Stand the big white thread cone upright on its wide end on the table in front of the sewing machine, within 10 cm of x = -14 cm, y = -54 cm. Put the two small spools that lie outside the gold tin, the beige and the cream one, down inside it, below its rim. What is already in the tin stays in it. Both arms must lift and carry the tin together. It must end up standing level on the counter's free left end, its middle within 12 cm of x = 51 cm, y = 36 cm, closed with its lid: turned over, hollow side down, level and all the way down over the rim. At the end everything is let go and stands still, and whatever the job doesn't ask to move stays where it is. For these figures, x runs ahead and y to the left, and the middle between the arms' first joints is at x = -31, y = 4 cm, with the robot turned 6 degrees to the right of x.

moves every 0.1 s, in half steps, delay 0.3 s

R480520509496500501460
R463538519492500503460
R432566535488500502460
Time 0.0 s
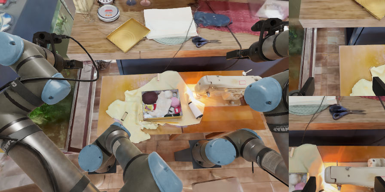C566 R599629349499587550600500503088 L417634342499588547600500502088

R417580541484500502466
R402594547482500501481
R400596546482502501491
R398598546484502502500
R401600544484502500500
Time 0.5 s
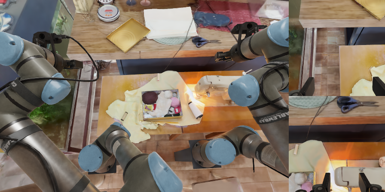C566 R587642355498591542600502502043 L417634342499588547600500502088

R403600543484502500500
R403602543484504498500
R403602543486504498500
R401602542486504498500
R401600542488504500500
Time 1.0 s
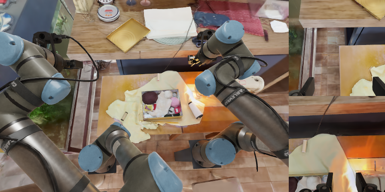C566 R564664366498595530600502501038 L417634342499588547600500502088

R399598542488504500500
R401598542488506500500
R399598542488506498500
R405602541490506499500
R412604538492504499500
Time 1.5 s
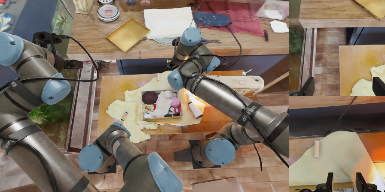C566 R542687375500598520600501497038 L417634342499588547600500502088

R441594530
R463582521
R486546510
R493522503
hold
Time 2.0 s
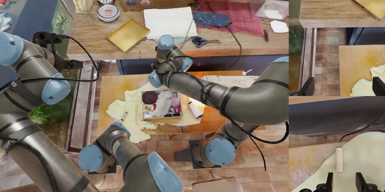C566 R524710384501599514600500493038 L417634342499588547600500502088

hold
R499526506
R500552514
R501576518
R502580516
R501566510
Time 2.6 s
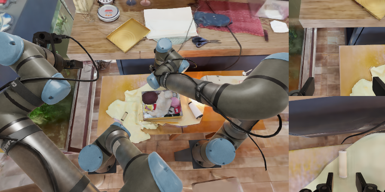C566 R522716385501599514600500493038 L417634342499588547600500502088

R501550506
R501524504500500500462
R502514502500500500462
R502502500500500500463
R502502500500500500478
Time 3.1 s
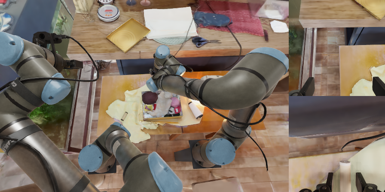C566 R522730388501599514600500493038 L417634342499588547600500502088

R502502500500500500481
R502502500500500500481
R500500500500500500481
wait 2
R501474496
R499448494
R494428483500508502490
R488430474498514502490
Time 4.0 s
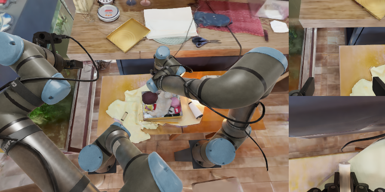C566 R523731388501599514600500494018 L417634342499588547600500502088

R476432440497544506490
R466434412495568505490
R462444385497590506490
R465454380495594503490
R469468378500596502490
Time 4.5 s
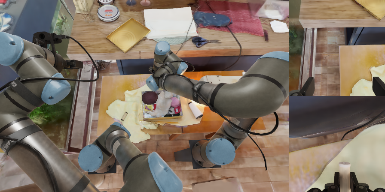C566 R520716378502599511595501470018 L417634342499588547600500502088

R471474381500594500490
R471484381500594498490
R469486378500594498490
R467494374500594498490
R464496372500592498490
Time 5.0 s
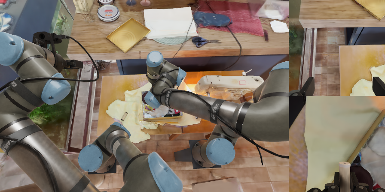C566 R513709353507600506555501416018 L417634342499588547600500502088

R467502374498588498490
R471504377497584495490
R481512408497562495490
R487518437498542498490
R494514473500518500490
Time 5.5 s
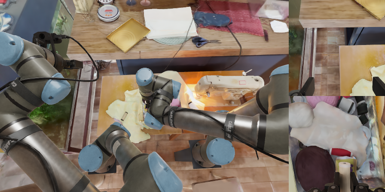C566 R506709322512599498478500403018 L417634342499588547600500502088

R496506487500508500490
hold
hold
hold
hold
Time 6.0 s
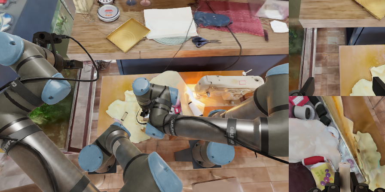C566 R504711314513599494460500408018 L417634342499588547600500502088

R500526498
R502552498
R504562499
R502550500
R502536500
R502530500
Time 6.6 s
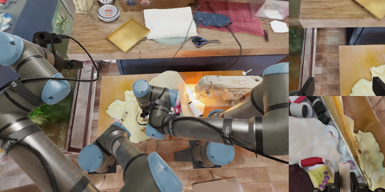C566 R504716313512599494460500408018 L417634342499588547600500502088

R502516500498500500514
R500508500498500500507
R500502500500500500507
hold
hold
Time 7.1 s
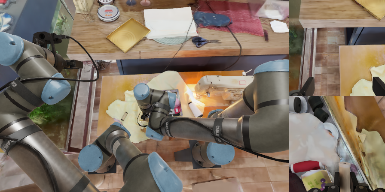C566 R504723313513599494460499408021 L417634342499588547600500502088

hold
hold
R502472500
R502444500
R496434501500504500513
R492448501498508500513
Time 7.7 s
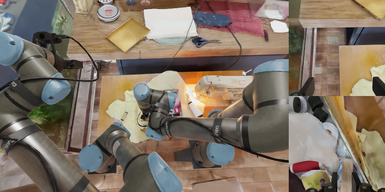C566 R504723313513599494460500408025 L417634342499588547600500502088

R475466503496532501512
R459476502492552503500
R441486506488580502500
R432490508486592500500
R426494510484602498500
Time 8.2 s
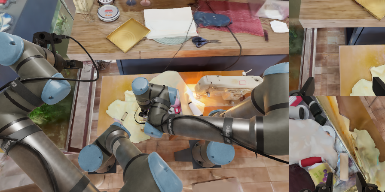C566 R502712314511599491449498414038 L417634342499588547600500502088

R424498509484600496500
R422504509481600493500
R420508509479600493500
R420512511477596493500
R422514511475592492500
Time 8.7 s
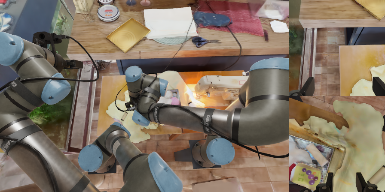C566 R484710315498597474402492479038 L417634342499588547600500502088

R438518509479570495500
R453522505484550496500
R478516501492522499500
R490508501496510497500
hold
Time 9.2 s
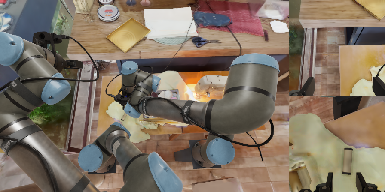C566 R469713317483592465408498540038 L417634342499588547600500502088

hold
hold
hold
hold
hold
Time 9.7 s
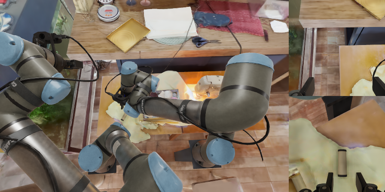C566 R467714317482591464411501546038 L417634342499588547600500502088

hold
R495524489
R493550481
R488570472
R488572472
R487558476
R492546483
R495522491500502502462
R499512496500502500462
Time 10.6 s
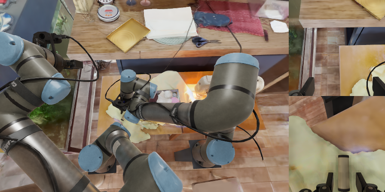C566 R464726313482591464411501546038 L417634342499588547600500502088

R500502498500500500463
R502502498500500500478
R502502498500500500481
R502502500500500500481
R502500500500500500481
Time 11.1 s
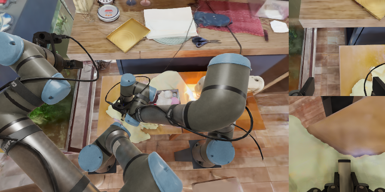C566 R463730311481591464412500547019 L417634342499588547600500502088

hold
R507476509
R511450520
R527426526502496500490
R539418526504492501490
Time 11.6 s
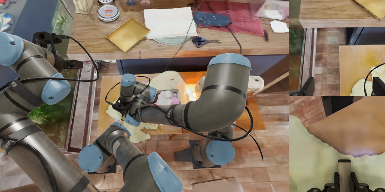C566 R464730311481591464412500547019 L417634342499588547600500502088

R576420519508482501490
R603422513508474501490
R631442505506468501490
R637458501502470500490
R643478502498472500490
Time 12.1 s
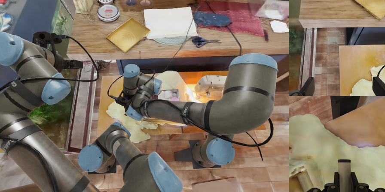C566 R474715315484592465409499540019 L417634342499588547600500502088

R643486504496476499490
R645496506494478499490
R645498506494478499490
R647502507496478499490
R645502504496478499490
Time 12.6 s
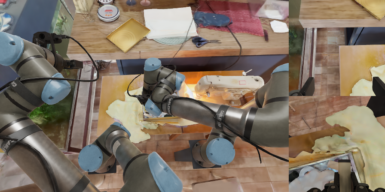C566 R506708316492592463402500519019 L417634342499588547600500502088

R639508500498478500490
R632510499500478502490
R599520498502484502490
R569526498502488500490
R529520498
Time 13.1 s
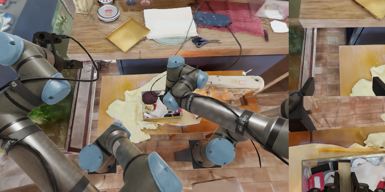C566 R541709317501591459400500499019 L417634342499588547600500502088

R512506500
hold
hold
hold
hold
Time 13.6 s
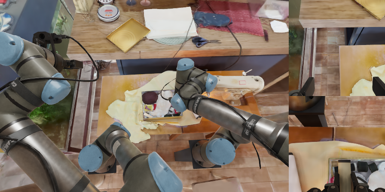C566 R550712317503591460400501494019 L417634342499588547600500502088

R500526500502500502490
R500552500504500503490
R500562498
R500550498
R500536500
R500530500
R500516500502500500514
R502506498502500500507
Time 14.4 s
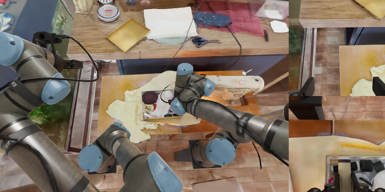C566 R550722317502592461400499494019 L417634342499588547600500502088

R500500498500500500507
hold
hold
hold
hold
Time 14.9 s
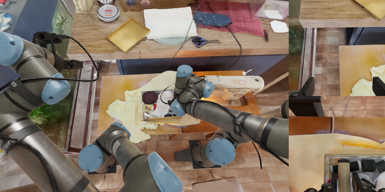C566 R550724317502592462400499494026 L417634342499588547600500502088

R500472500
R500444500
R506434501502498500540
R514446502504494499540
R552464503508482497540
R584472504513470496529
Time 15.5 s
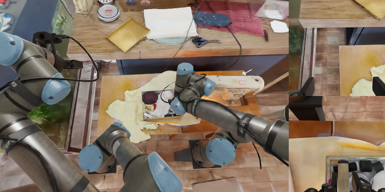C566 R550718317502592461400499494026 L417634342499588547600500502088

R620488505517458492517
R630498506520454489505
R608510507516460488500
R578518509510468489500
R535514507503484492500
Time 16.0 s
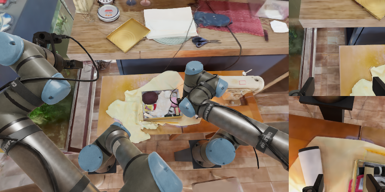C566 R566711317512595471404504474067 L417634342499588547600500502088

R516506504501494496500
hold
hold
hold
hold
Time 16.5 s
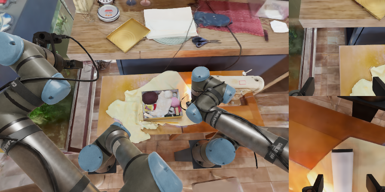C566 R579714319522595479410512458068 L417634342499588547600500502088

R507526497500498500500
R511550492
R518572488
R518572486
R516560488
R511546492
R507524497502498500460
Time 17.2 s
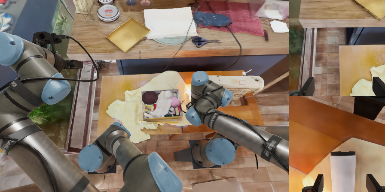C566 R581723317522595480410512457068 L417634342499588547600500502088

R504512499502498500460
R502500500500500500460
R500500500500500500460
R500500500500500500460
R500500498500500500460
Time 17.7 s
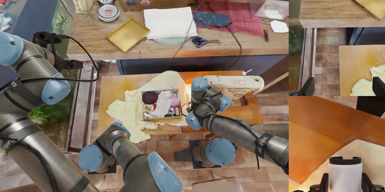C566 R583730316522595480411512457049 L417634342499588547600500502088

R500500500500500500460
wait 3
R493474505
R488450510
R493434509501498506490
R502440502502496512490
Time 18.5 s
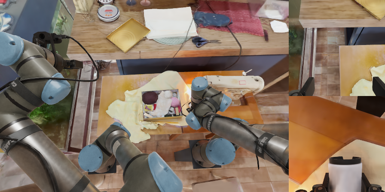C566 R583730316523595480411512457046 L417634342499588547600500502088

R535448481509490538490
R561454466514484557490
R580468461525484564490
R575480468530486557490
R574490476536490548490
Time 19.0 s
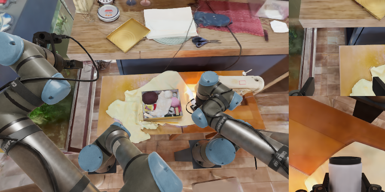C566 R586717315510598484412501453046 L417634342499588547600500502088

R572490480535490541490
R573492482536492533490
R573494482534492531490
R577498481536494531490
R579498481538494534490
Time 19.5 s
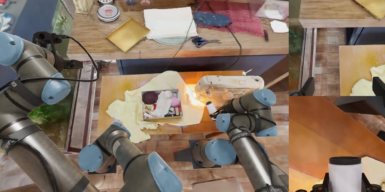C566 R603713309470595507422479441046 L417634342499588547600500502088

R587502482545496537490
R591504483551498540490
R595506483561504543490
R595506485565508542490
R596508490570516536490
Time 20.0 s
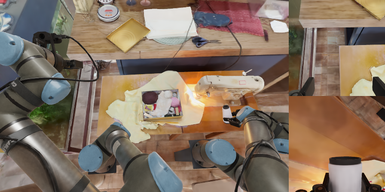C566 R623713304442574535432480430046 L417634342499588547600500502088

R596508495568522532490
R575512501553520524490
R554516504536516515490
R524512501517508507490
R510506499508504503490
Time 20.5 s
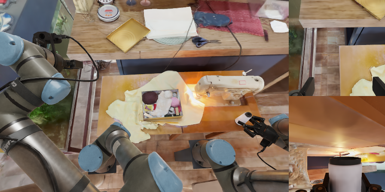C566 R645715302434527570427497432046 L417634342499588547600500502088

hold
hold
hold
hold
R500518500
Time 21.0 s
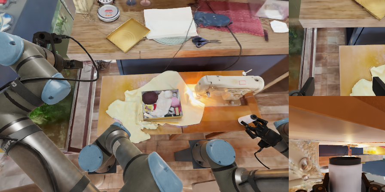C566 R647717303436520574425500434046 L417634342499588547600500502088

R500536500
R500540500
R500530500
R500520500
R500520500
R500514500498500500528
R498508500498500500528
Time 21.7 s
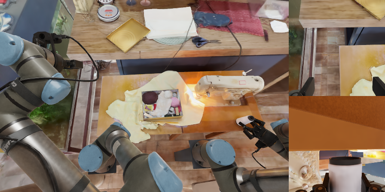C566 R648723303435520574425500434046 L417634342499588547600500502088

R498502500500500500528
R498500500500500500522
R500498500500500500510
hold
hold
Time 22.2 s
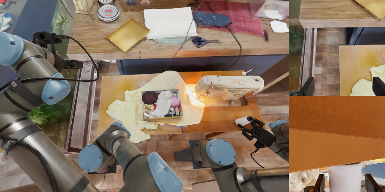C566 R647725303435520574425500434069 L417634342499588547600500502088

hold
hold
R512474488
R521448477
R532416462500500498466
R534402458500498498466
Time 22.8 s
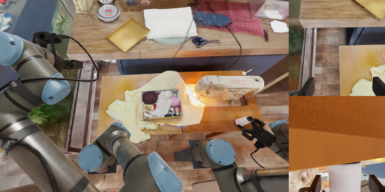C566 R648725302435520574425499434074 L417634342499588547600500502088

R514390486499480490466
R489388519496460483481
R451394560495440475500
R432402577494432471500
R412416591494430471500
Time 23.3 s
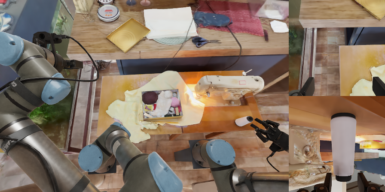C566 R653705297431523569430502429041 L417634342499588547600500502088

R408426594494434471500
R400440595496440473500
R395446596498442473500
R390454593497448477500
R388458593495452479500
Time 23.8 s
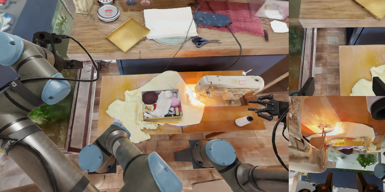C566 R636684316413543526476509403040 L417634342499588547600500502088

R384466591495458479500
R382468590497460479500
R378472590497464481500
R378474590496468483500
R376482589494472483500
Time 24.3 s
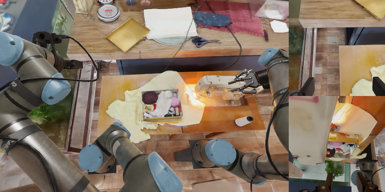C566 R607674339421560488520506402040 L417634342499588547600500502088

R376484589497474481500
R376488589497476479500
R376490589499478480500
R376496591499480480500
R376500591501480478500
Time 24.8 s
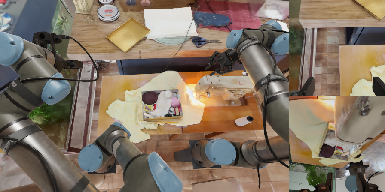C566 R581669358434569470540500408040 L417634342499588547600500502088

R378504594503482476500
R378506594508482475500
R377508596510484475500
R377510596514484474500
R379512596518484474500
